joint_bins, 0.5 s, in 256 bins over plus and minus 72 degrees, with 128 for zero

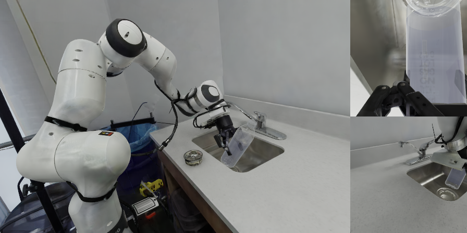R joints 53 34 -39 -113 -12 126 118, 557 60 -4, -8 -54 -84, 100 -7 -5, 65. Camera 69 -427 430, 40 86 -32, 87 -47 -17

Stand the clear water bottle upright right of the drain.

133 152 123 142 115 111 138 73
